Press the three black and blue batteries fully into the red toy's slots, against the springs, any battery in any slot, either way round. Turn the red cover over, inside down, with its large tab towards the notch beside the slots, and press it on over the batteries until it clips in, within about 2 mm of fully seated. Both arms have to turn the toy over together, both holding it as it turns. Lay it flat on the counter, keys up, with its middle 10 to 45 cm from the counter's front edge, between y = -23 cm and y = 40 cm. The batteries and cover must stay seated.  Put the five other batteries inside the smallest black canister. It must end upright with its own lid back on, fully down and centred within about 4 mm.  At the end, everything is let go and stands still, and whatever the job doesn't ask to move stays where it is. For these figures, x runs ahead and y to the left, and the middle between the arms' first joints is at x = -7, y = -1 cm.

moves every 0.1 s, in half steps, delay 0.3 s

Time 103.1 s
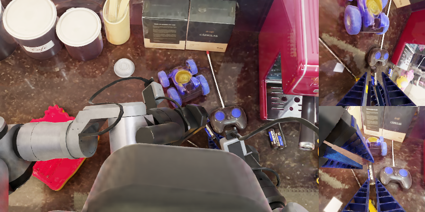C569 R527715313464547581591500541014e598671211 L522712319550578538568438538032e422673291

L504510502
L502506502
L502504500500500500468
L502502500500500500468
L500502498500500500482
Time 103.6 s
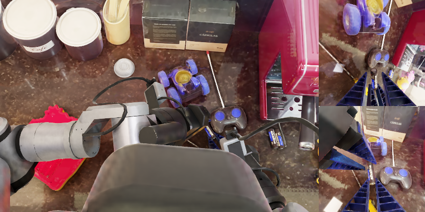C569 R527715313464547581591500541014e598671211 L523714320550578538568438538032e423674291

L500502498500500500488
L500502498500500500488
L500500498500500500488
hold
hold
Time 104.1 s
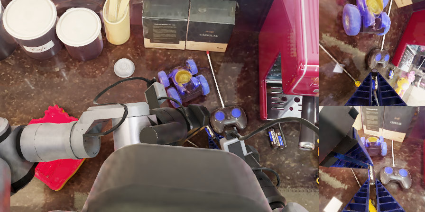C569 R527715313464547581591500541014e598671211 L523714320550578538568438538013e423674291

hold
hold
R500500500500500500519
R500500500500500500519
R500500500500500500515
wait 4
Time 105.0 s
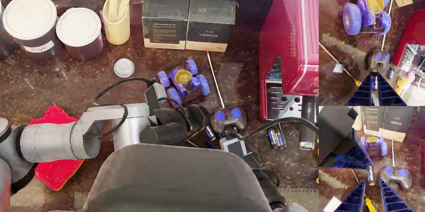C569 R527715313464547581591500541031e598671211 L523714320550578538568438538013e422673291

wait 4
L487478525500502500490
L473458548498502502490
L450468537498510508490
L436494502495522514490
L453502493495516510490
L455500493497516510490e472488496
L441506481493524514490e466484494
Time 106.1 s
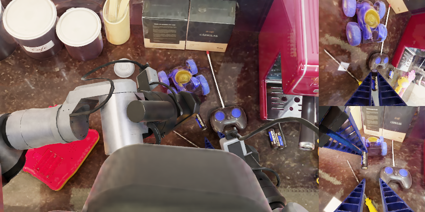C569 R527715313464547581591500541031e598671211 L514710323548582530576444533013e417668294

L447506487495516510490
L447506489495516510490
L439510480491524515490
L447508491495516514490
L447506491495516512490
